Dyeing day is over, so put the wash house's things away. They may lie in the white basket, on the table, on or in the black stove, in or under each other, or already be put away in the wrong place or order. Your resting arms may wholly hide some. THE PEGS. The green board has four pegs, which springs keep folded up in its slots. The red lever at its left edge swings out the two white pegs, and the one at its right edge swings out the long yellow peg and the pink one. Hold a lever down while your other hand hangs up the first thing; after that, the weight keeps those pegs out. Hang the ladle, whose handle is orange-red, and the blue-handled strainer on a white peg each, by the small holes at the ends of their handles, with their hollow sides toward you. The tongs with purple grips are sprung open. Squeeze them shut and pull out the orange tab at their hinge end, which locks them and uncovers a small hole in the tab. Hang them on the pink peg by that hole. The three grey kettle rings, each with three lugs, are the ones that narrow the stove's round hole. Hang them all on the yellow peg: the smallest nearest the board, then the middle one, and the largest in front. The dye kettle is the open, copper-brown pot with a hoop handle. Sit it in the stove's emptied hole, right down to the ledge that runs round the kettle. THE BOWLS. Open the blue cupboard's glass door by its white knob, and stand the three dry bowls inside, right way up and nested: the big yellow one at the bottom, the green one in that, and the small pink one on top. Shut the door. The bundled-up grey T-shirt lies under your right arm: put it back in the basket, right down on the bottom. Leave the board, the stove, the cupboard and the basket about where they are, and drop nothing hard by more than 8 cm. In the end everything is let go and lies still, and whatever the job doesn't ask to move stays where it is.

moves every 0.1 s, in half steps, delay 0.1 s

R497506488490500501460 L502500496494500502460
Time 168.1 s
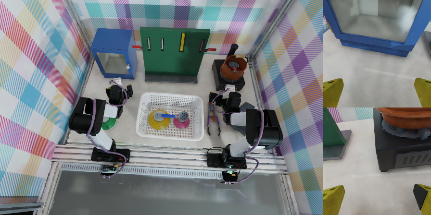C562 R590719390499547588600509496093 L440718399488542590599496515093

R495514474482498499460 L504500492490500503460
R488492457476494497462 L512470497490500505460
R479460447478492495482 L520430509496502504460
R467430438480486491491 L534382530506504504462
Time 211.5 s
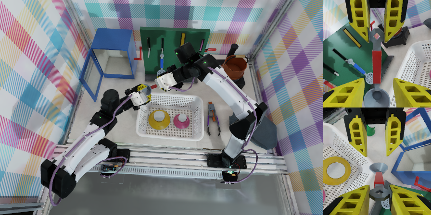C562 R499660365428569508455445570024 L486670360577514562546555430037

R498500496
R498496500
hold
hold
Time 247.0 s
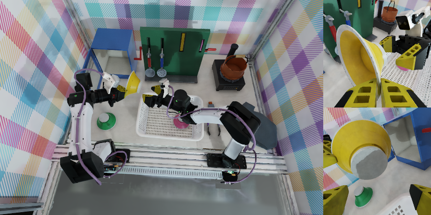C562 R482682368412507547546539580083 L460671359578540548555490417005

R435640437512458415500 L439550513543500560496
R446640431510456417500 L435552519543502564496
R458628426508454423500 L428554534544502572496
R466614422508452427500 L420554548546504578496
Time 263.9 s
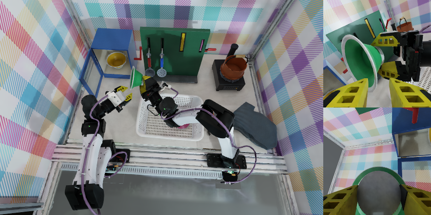C562 R477671378443471577468594512054 L465670360572506569562540432027

L503502514504492498500
L499502510504492498500
L496500508504492498500
L498502506504494498500
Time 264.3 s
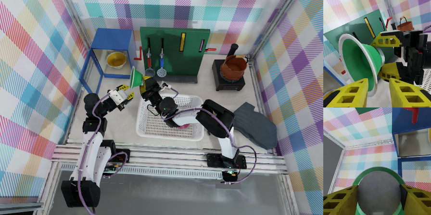C562 R477671378443471577468594512054 L466671361572506569562540432027

L498502506504494498500
L498502506504494498500
L498504504502494498500
L498502502
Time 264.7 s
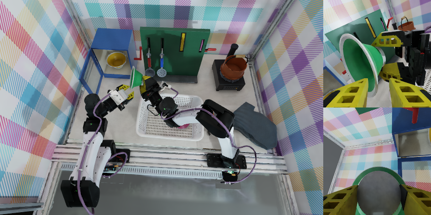C562 R477671378443471577468594512054 L466671362571505570563540433027

L498498500
L498496500
L500496498
hold
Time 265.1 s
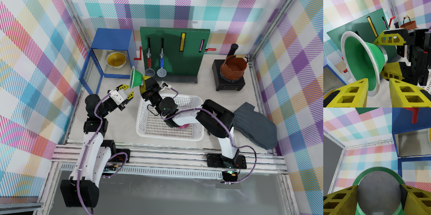C562 R477671378443471577468594512054 L466671362570505572565540435027

hold
hold
hold
L500502500498502500472
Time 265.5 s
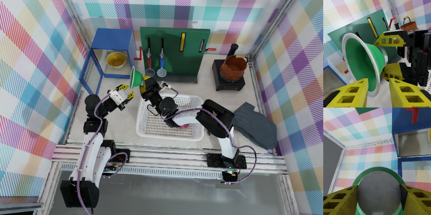C562 R477671378443471577468594512054 L466671362570504572565540435027

L502502498498502500472
L502502500500502500492
L500502500
hold
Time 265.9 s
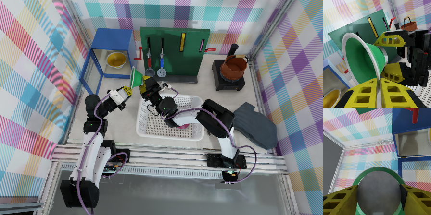C562 R477671378443471577468594512054 L466671362569504572565540435004

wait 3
R500502500500498500522
R498502500500498500522
R498502500500498500519
R498506500 L502494498
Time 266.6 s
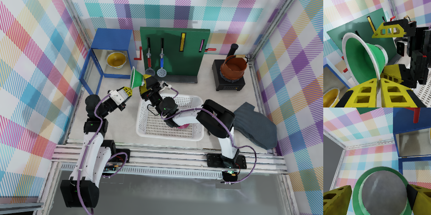C562 R477670378443471577468594512074 L466672362570505572565539434004

R498504500 L502496498
R500504498500500502500 L502498498502502502496
R505506488 L492506496509498514496
R515510481 L482514497513494523496
R519526471496500494500 L454526508524482543496
R516534465493500488500 L433534517533474558496
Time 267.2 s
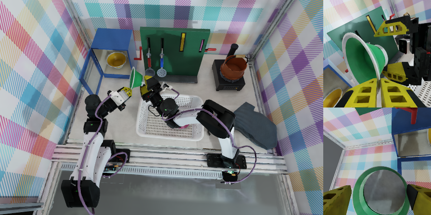C562 R479672377442472577469594511074 L464673363568507573563546437004

R501546482487498473500 L414536538538466574496
R486562503478498457500 L405534555538464584496
R479572527469498442500 L397530569537464590496
R474580537464496432500 L386534584531460593496
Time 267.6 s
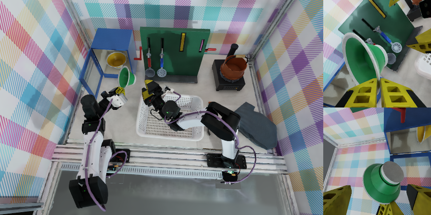C562 R480676373438482577478597505074 L453679368555514583550574455004

R482576539460494428500 L380522590529462593496
R500576538456494426500 L379506592531466595496
R525586523452494422500 L387492596528470587496
R542594508448494421500 L395486599526474581496
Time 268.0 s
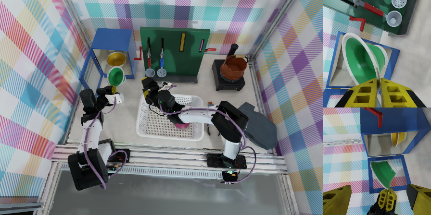C562 R478682379436513576506599488074 L437693380534531589523589461004

R566602491444494423500 L415482600523478565496
R581602476442494425500 L427480604521480551496
R598598461440494427500 L447474605518484533496
R608588450440494431500 L465466606517488521496
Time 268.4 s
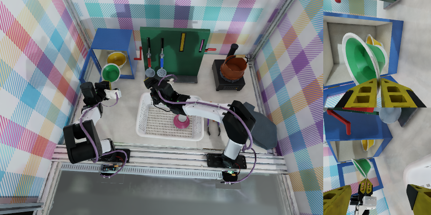C562 R486691379444550567537587466074 L426701393519538591501592461004

R617576440441496435500 L483456607517492513496
R623568434441498439500 L491456607514494509496
R624558426441498443500 L493460602510492507496
R624552420441498445500 L493468598506492506496
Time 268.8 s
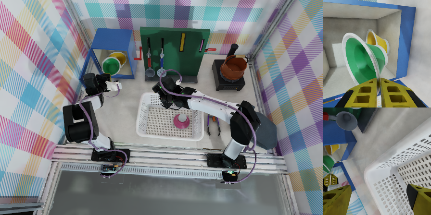C562 R500699372461578549557562447074 L424702408517539591496592461004

R622544416441500449500 L495478590500492506496
R620538412442500453500 L494488582494492504496
R616530410444502455500 L494494570490492505496
R614522410444502457500 L495496562488492505496
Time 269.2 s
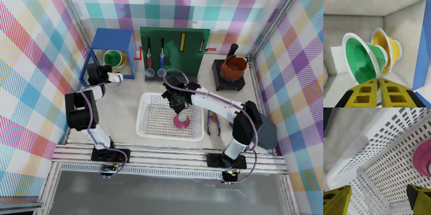C562 R517705361480595525567531433074 L425701423516540590495592461004

R602514417450502460500 L496492548490492505496
R594510423454504464500 L496490540494494504496
R573506442465502472500 L495488526496494504496
R556500457473502479500 L495488520500494504496
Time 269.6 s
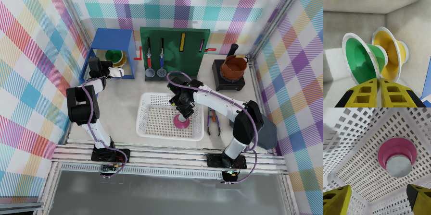C562 R526707354491599509569512428074 L425701428516543589494590457004

R541498470481502483500 L495488514500494504496
R533496476485500487500 L497486514502494504496
R529496479487500487500 L497486514502494504496
R529496480487500487500 L497486514502494504496
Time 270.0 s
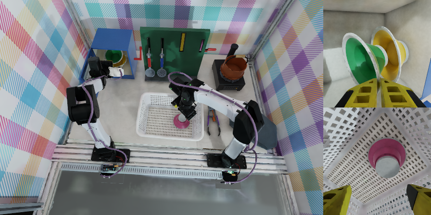C562 R529707352494600505568507427074 L425701428515544589494590457004

R529496480489500487500 L497486512
R525496483489500489500 L494490508
R521500483492500490500 L496496504
R517502487492500490500
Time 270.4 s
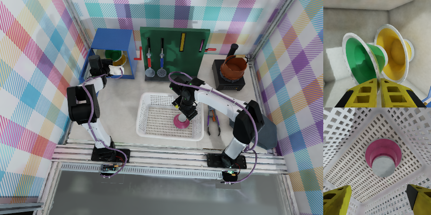C562 R531707351496600502569504427074 L424700430513543589493590458004

R512504491494500494500
R508504496
R504506498
R500506500
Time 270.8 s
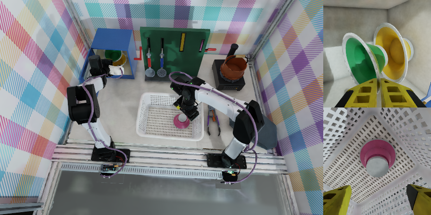C562 R532706350499600500569501427074 L424700430512543589493590457004

R500506500
R498506500
R498506500
R500504500
R500504500
R498504500
R498504500
R498504500
R500504500
R498504500
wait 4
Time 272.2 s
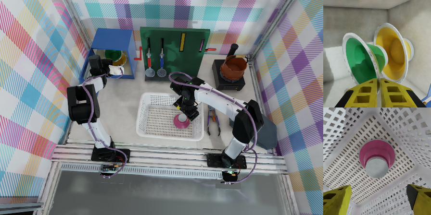C562 R532707350499600499569500427074 L424700430512543589493590457004

hold
R496506504502500502493 L502516498488500499496
R492512506504500502493 L502532494478500499496
R488530509 L502542498464498500496
R484546507504500504500 L502552500454498502496
R488556505 L500554502452498504496
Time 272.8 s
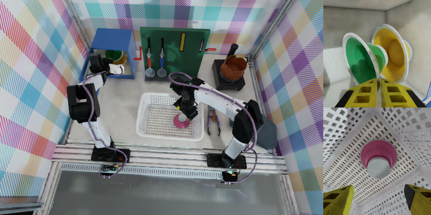C562 R532708350499600500569501427068 L425701431513550586494587451004

R490556505 L498554498454498506496
R490546507 L498554492460498508496
R490542505504502502500 L495552490464498508496
R490536505 L495544488472500507496
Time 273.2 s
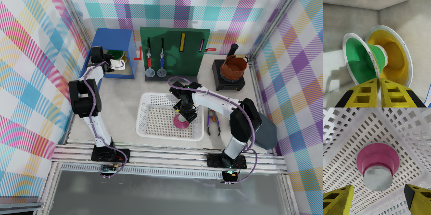C562 R532716350499600499569500427068 L426703435512562577494578438004

R492536502 L495534490480500507496
R496530498502500500500 L495526488486500507496
R498524496500500500500 L495526490488500507496
R498516498 L495526488490500507496
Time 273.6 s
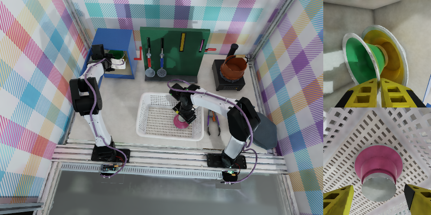C562 R532720350499600499569500427068 L426704436512566574494575434004

R498512498 L495526488490500507496
R498510496 L495526488490502505496
R498510496 L495526488490502505496
R500510496 L495526488490502505496
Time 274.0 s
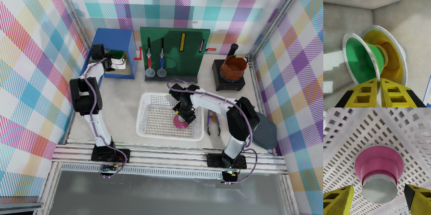C562 R532721350499600499569500427068 L426704436511567574494575434004

R498508496 L495524488492500504496
R498504498 L496518492494500504496
L498512494
L498510494
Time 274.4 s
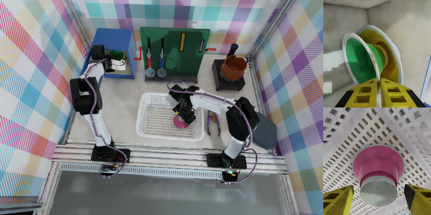C562 R532722350499600499569500427068 L425706435510569572492572432004

L500504496
hold
hold
R500500498500502498460 L500502498500500498514
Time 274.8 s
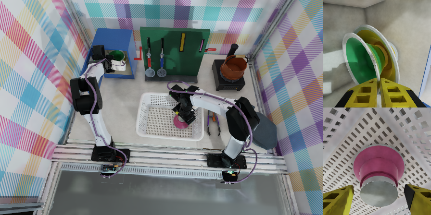C562 R532722350499600499569500427068 L425707435510570571491572431004

R500500498500502498460 L500502498500500498510
R500500500500500500460 L500502498500500498508
R502500500500500500460
R502500500500500498460 L500502496
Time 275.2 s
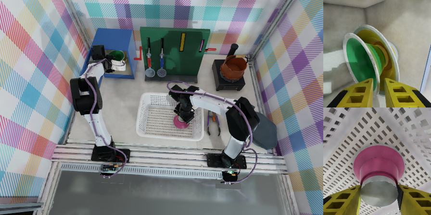C562 R531722350499600499568500427045 L425707435510570571491572431014

R502500498500500498460 L500500494498500498500
R506494496498500496490 L499490482
R510488492496500496490 L499476474
R510462492 L497466448
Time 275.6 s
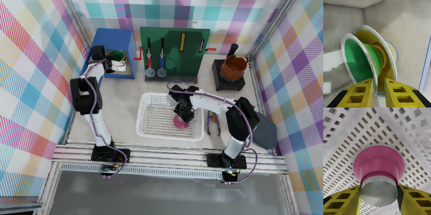C562 R531722350499600499568500427045 L425708434510570570491571430014

R510436492 L498446428
R496406504510500509490 L503448402500504496500
R479386517523500525490 L504458388495506490500
R465374526542502544490 L526474381483510477500
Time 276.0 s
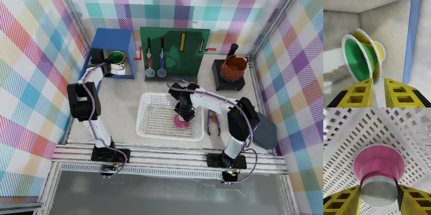C562 R531717350499600499568500427046 L426705423510571570492570430014

R452362536555502559490 L550482381470516463500
R436368547564502569490 L580474386459520448500
R427382554564502573490 L598466385451520434500
R413390564564500575490 L604448383446518427500
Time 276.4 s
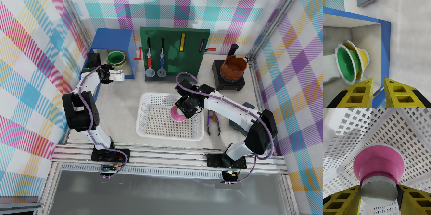C562 R527702352477595521564531430046 L431703408524577559496562421014

R402384575568500577490 L608422386448514423500
R394372581570500581490 L610406380448512419500
R388360584570498585490 L610398374444508417500
R388354584572498586490 L606394374442506415500
